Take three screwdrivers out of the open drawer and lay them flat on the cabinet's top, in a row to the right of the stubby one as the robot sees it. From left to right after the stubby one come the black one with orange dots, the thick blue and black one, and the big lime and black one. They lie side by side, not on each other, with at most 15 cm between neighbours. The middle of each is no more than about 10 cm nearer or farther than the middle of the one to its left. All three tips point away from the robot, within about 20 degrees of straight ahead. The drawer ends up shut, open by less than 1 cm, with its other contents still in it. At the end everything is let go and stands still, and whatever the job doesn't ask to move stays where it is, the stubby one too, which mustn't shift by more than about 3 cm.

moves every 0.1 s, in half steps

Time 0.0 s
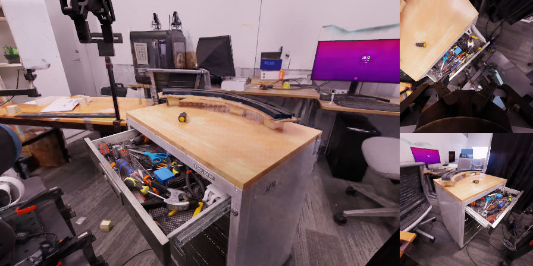C524 R446500366502600501492501400085

R498514504500504500500
R498528508500508500500
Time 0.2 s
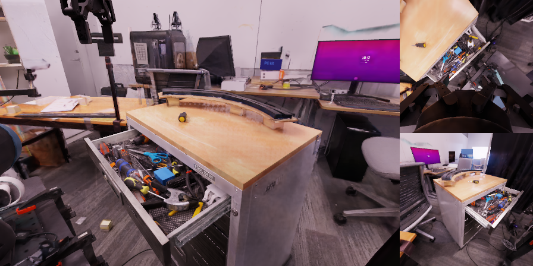C524 R446501367502600501491502400085

R495564520498518502493
R491592528498524502493
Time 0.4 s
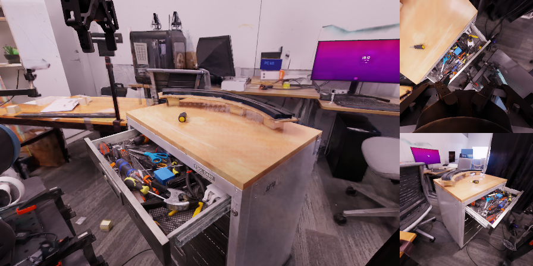C524 R446507369502600501485501401081

R488626539496534504487
R488642541496538504493
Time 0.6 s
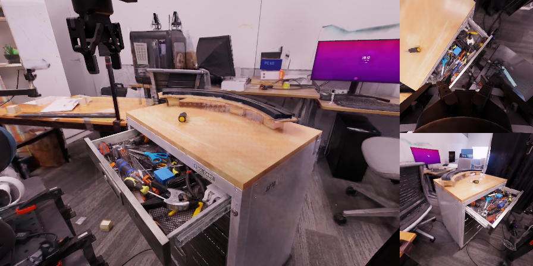C524 R445518372501600500475500403074

R486652545494542504487
R486652545496542504494
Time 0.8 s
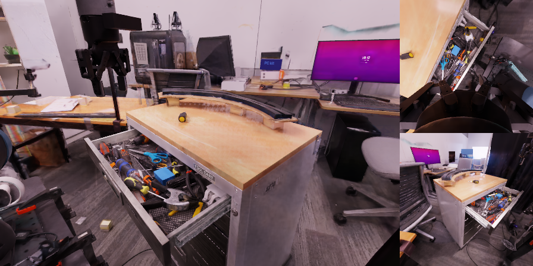C524 R444531376500600499462499407067

R484652545496542504488
R486652545496540504493
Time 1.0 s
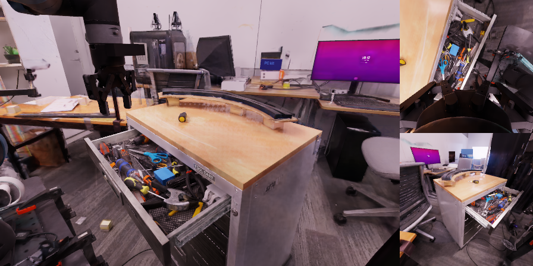C524 R443545380499600498450498413061

R484652545494540504479
R484652545494540504486
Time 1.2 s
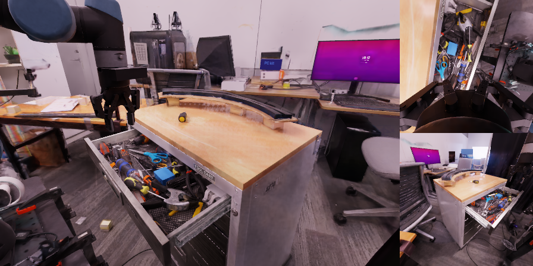C524 R442558385497600497440496420052

R484638539496538504486
R486626535496534504500
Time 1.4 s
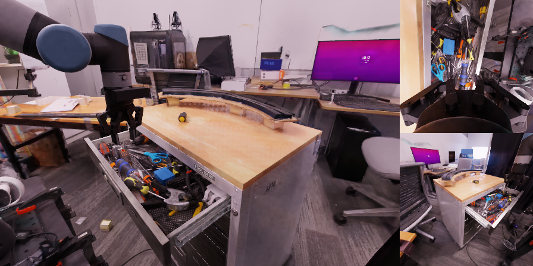C524 R441570388496600496431495428044

R489588525498524502500
R491564516498516502500
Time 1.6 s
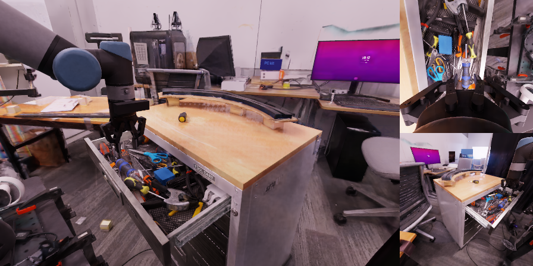C524 R441578391496600496426494433044

R492528506498506502500
R492516500
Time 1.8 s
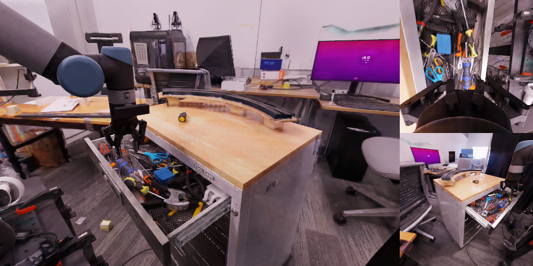C524 R441580391495600496425493435044

R494504498
R496504498
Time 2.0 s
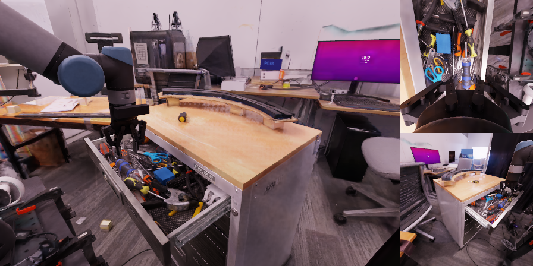C524 R440580391495600495425493435044

R496502498
R496502498
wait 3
R498514498
R498524498
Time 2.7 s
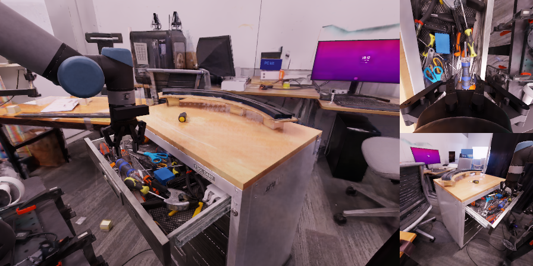C524 R440581391494600495425493435044

R498552496502498500500
R498568496502496500500
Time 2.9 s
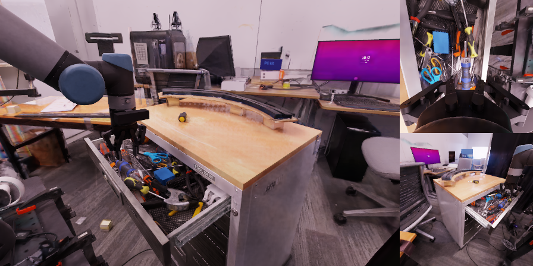C524 R440586391495600496425493434044

R498572494
R498558496
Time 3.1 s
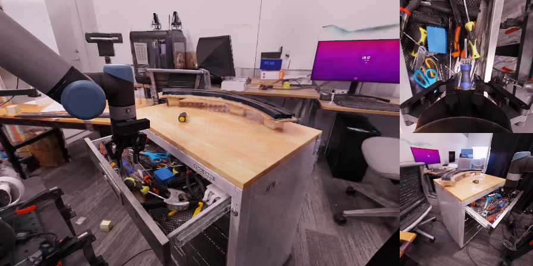C524 R440592390495600496426493433044

R498540496
R498532498
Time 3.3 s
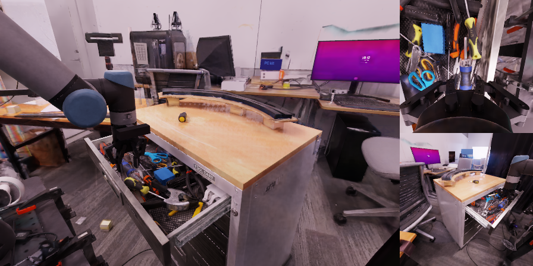C524 R439596390495600496426493433044

R500514498500500500460
R502504500500500500460
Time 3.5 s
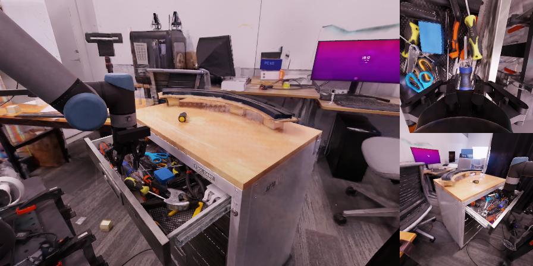C524 R439597390495600496426493433037

R502496500500500500460
R502498500500500500467
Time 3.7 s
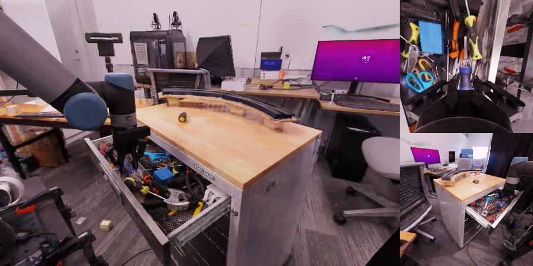C524 R439597390494600496426493433033

R502498500500500498467
R502498500500500498467
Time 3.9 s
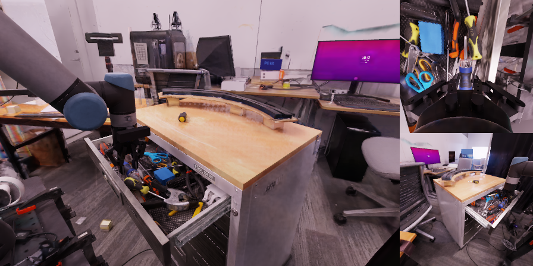C524 R439597390495600496426493433033

R502486500
R502476500
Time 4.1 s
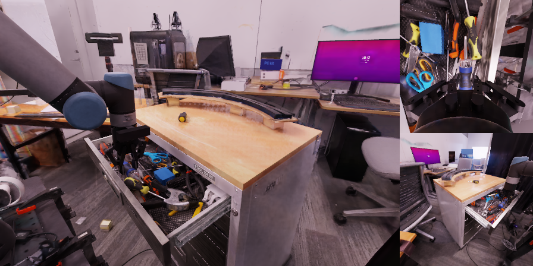C524 R439596390495600496426493433033

R508446504500496500490
R514426507500494500490
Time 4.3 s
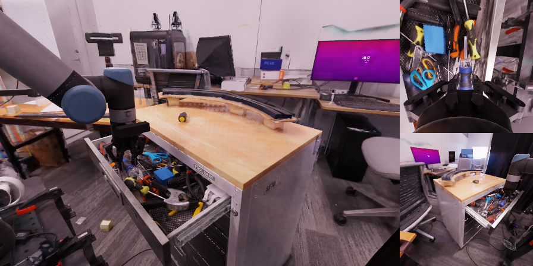C524 R440591390494600495427493432033

R533398515502482500490
R545388518502474500490
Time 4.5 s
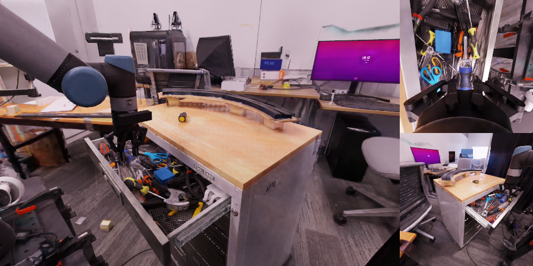C524 R442582391494600495431493428033

R559378523502462500490
R561378523502460502490
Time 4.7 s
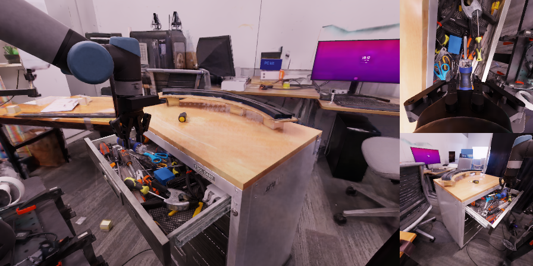C524 R447572394494600495440493421033

R559392521502464502490
R551406518502470502490
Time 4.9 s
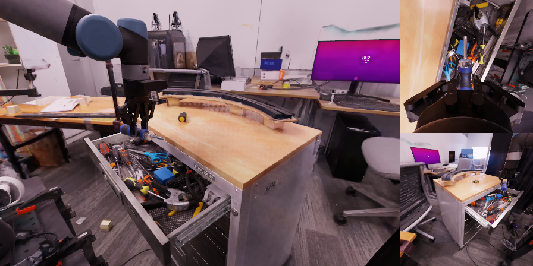C524 R452562395494600495449493414033

R535436512502480500490
R524456509502486500490
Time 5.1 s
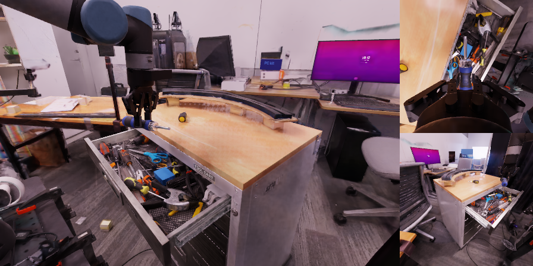C524 R455556396494600495454493411033

R510482504500494500490
R506490502
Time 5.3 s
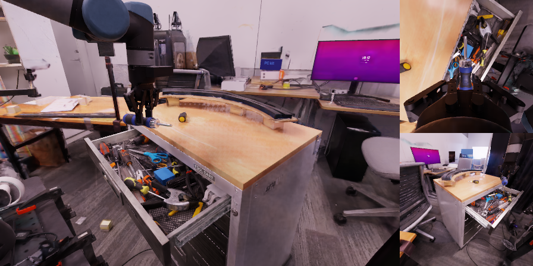C524 R456555397494600495456493410033

hold
hold
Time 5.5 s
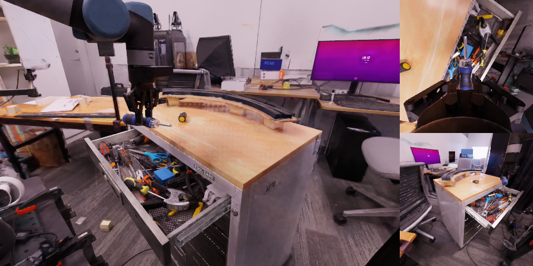C524 R456555397494600495456493410033

hold
R512500505502494500490
R522500509502486500490
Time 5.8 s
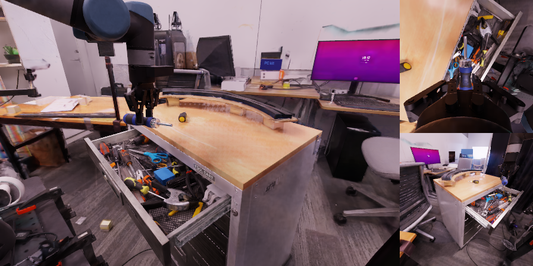C524 R457555397494600496458494410033

R553500520502468500490
R573500529502454502490
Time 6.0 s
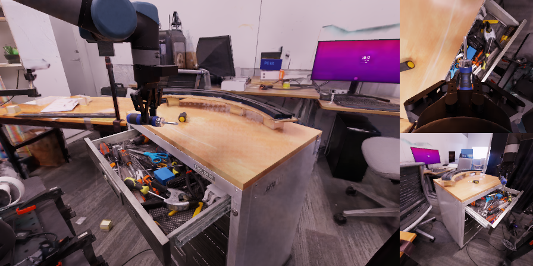C524 R462555399495600496467494406033

R604500539504436502490
R616502545504426504490
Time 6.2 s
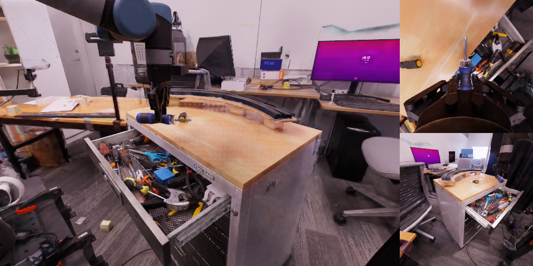C524 R471554403495600496487495401033

R628502548504420504490
R628502550504418504490
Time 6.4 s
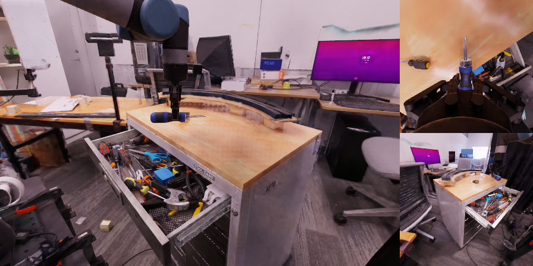C524 R482555407494600496513496401033

R628504550504420504490
R626506548504420504490
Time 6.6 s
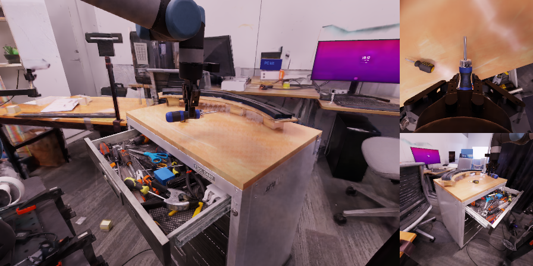C524 R494555412495600496537498407033

R604530539502434504490
R583552530502448502490
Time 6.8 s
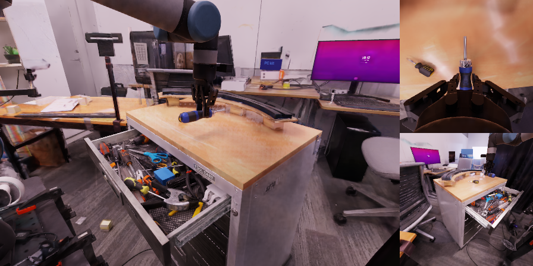C524 R503557415494600496556499417033

R545560516500472502490
R522552507500488502490
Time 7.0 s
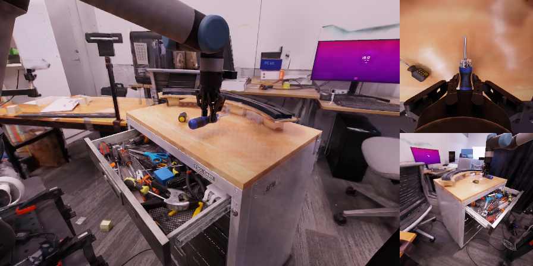C524 R507562417494600496562500422033

R502536500
R500530500
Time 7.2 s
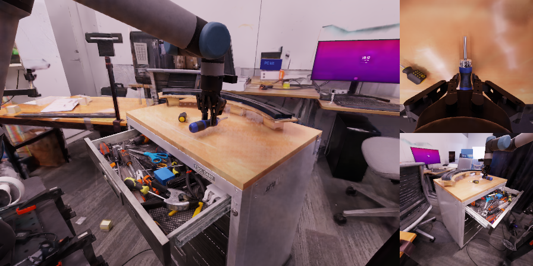C524 R508565417494600495563500422033

R500516498500500500518
R498512498500500500518
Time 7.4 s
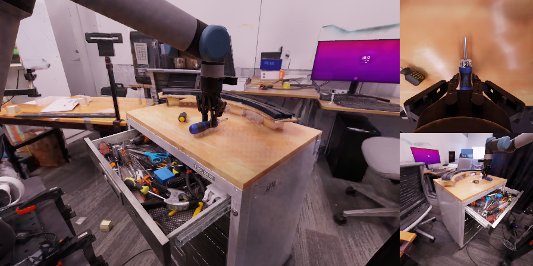C524 R508566417494600496563500422036

R498506498500500500518
R498504500500500500511
